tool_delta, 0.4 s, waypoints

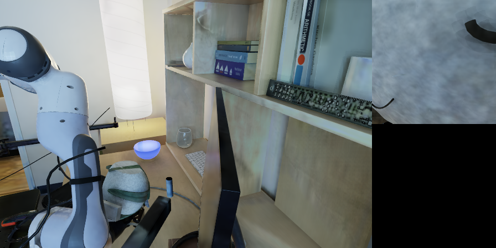R -163 510 626, 41 8 91, 91 2 -41, 40. Camera 611, 0 35 94, 100 0 0

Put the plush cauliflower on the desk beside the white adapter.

R442506507500484498501
